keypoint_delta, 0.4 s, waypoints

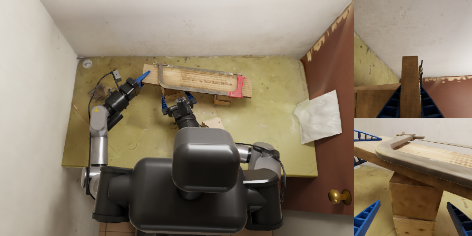R -19 1148 472, -36 21 91, 93 0 37, 100. L -132 1087 541, 67 4 74, 6 -100 -1, 21. Camera 1275, 0 96 30, 100 0 0

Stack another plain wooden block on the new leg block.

R513501487488501489491502503 L500508501498519499501477499
